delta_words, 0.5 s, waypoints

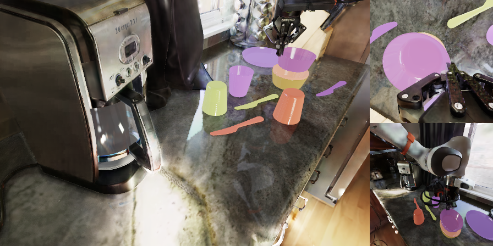R 314 298 783, 5 100 -1, -100 5 -6, 3. Camera 424, 1 60 80, 100 -1 0

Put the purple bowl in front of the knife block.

R right 66 up 11 away 47 tipaway 1 ccw 8 tipright 1 close 2
